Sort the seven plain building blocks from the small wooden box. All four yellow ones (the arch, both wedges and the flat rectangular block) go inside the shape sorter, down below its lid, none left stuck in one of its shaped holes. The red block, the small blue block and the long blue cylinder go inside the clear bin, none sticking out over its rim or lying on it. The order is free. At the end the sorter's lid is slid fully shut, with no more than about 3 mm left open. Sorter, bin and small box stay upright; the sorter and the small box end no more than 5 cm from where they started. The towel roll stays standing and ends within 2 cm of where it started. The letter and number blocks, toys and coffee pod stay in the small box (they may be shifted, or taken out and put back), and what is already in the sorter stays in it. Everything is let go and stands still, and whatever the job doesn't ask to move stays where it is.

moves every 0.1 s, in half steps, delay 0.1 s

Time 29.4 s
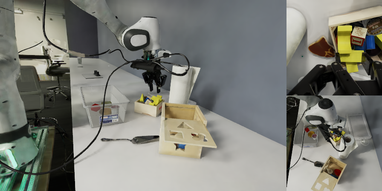C518 R514551439515597519421500562042e403444381

R515510502504496501500
R515510502504496501500
R513510502
R511508501
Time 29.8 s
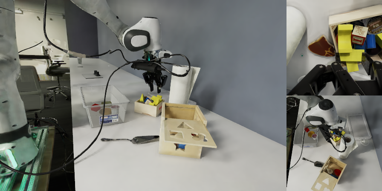C518 R515552439514597521421498561042e404444381

R507506502
hold
hold
R498496501
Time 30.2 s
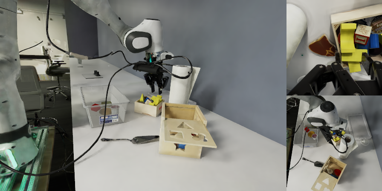C518 R516553439514597521420498560042e406445382

R496496501
R496498499
R496498499
R496498499
R496498499
R496498499
R496498499
R499518504498500501500
R503534510497502503500
R505542511495502504500
R508550512
R512546513
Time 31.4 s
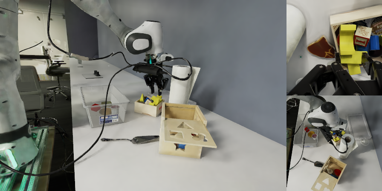C518 R516556440513597520420498560042e407446383

R514540513
R513534511
R512528511
R512526511
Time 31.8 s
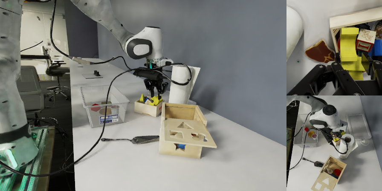C518 R516561440512597520420498560042e410447385

R510524512
R510526512
R510520512
R509516510
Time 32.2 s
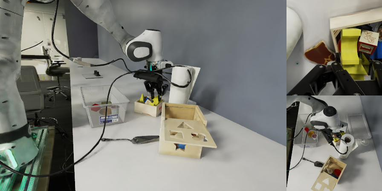C518 R516563440513597519420498560042e411448385

R509510510
R507508510
R507506510
R507506510
R507506509
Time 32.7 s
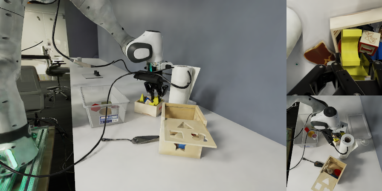C518 R517564441513597519420499560042e411448386

R505506505
R505504503
hold
hold
